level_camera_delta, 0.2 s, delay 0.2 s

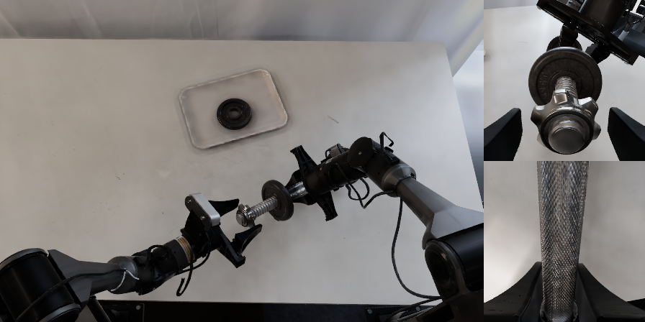R 108 830 292, -53 85 0, 44 27 -86, 25. L -1 786 224, 79 33 52, 60 -22 -77, 69. Camera 930, -1 91 41, 100 1 0

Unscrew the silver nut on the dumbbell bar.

R500500500500500500475 L501501500624550582501
